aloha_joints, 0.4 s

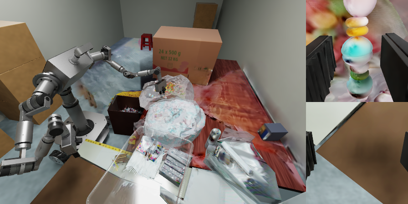R joints 158 -21 -64 -112 87 141 6, 259 -484 207, -5 5 -100, 62 -78 -7, 72. L joints -32 84 -126 -41 30 94 28, 639 369 71, 22 -10 -97, -43 -90 0, 37. Camera 814 -802 968, -18 74 -65, 97 24 1
[-0.561, 1.462, -2.191, -0.708, 0.526, 1.643, 0.492, 0.51, 2.764, -0.368, -1.119, -1.949, 1.515, 2.467, 0.113, 1.00]

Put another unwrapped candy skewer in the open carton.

[-0.562, 1.461, -2.191, -0.692, 0.527, 1.635, 0.486, 0.53, 2.764, -0.368, -1.119, -1.949, 1.515, 2.467, 0.113, 1.00]
